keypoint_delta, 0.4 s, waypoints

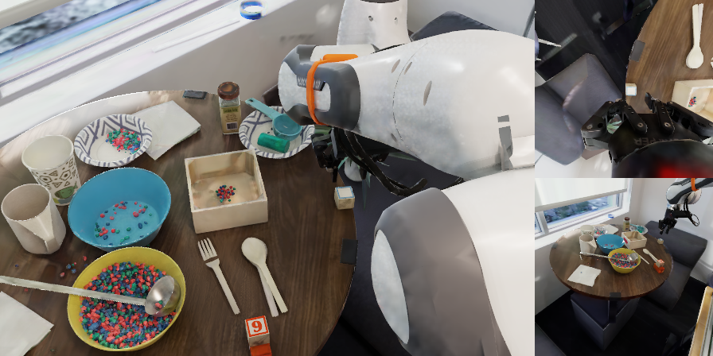R 129 697 635, -1 100 1, -99 -1 -13, 48. Camera 787, -1 74 67, 100 2 0

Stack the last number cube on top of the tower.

R499566510507499497498500496
